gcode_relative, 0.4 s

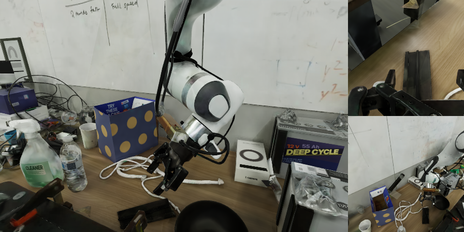R 364 -22 115, -49 52 -70, 71 71 3, 83. Camera 22 -267 468, 84 42 -35, 44 -90 -2

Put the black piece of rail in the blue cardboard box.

G91 G1 X-3.1 Y-4.1 Z-3.6 A0.3 B0.5 C-1.5 S83.2
